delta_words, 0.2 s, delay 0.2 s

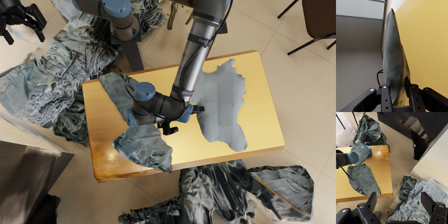R -418 625 323, 3 88 -48, -99 -2 -10, 88. L 142 969 180, 93 33 14, -33 94 -4, 31. Camera 1666, 0 98 17, 100 0 0

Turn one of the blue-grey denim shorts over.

R right 0 L close 30
